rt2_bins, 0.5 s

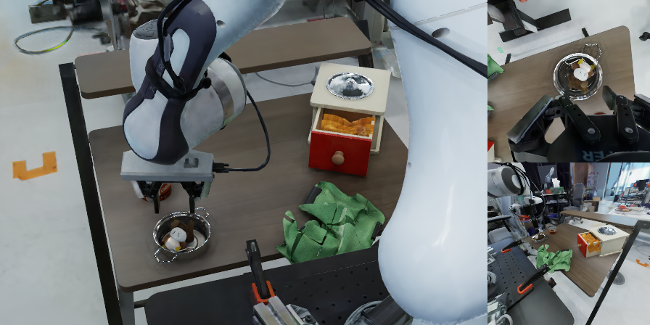R 483 248 87, 0 -1 -100, 22 97 -1, 56. Camera -364 319 898, 74 -17 -65, -22 -98 0

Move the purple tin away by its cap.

0 204 144 134 128 128 224 0
